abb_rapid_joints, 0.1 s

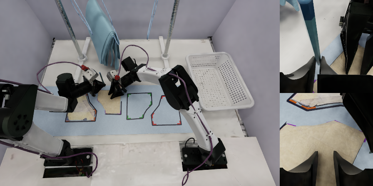R joints 39 146 107 -22 -73 -60, 308 147 22, -50 83 -26, 86 51 0, 24. L joints -1 99 25 50 43 18, 358 187 57, 64 -70 -30, -74 -67 0, 7. Camera -10 7 692, 44 -3 -90, -1 -100 3
T_ROB_R: MoveAbsJ [39.4,146.4,106.5,-21.7,-72.7,-60.4], vmax, fine, tool0;
T_ROB_R: g_MoveTo 23.8;
T_ROB_L: MoveAbsJ [-1.4,99.5,25.2,50.0,43.5,17.7], vmax, fine, tool0;
T_ROB_L: g_MoveTo 6.8;

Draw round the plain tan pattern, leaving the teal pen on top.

T_ROB_R: g_MoveTo 24.1;
T_ROB_L: MoveAbsJ [-1.4,99.5,25.1,49.5,43.3,17.6], vmax, fine, tool0;
T_ROB_L: g_MoveTo 0.0;
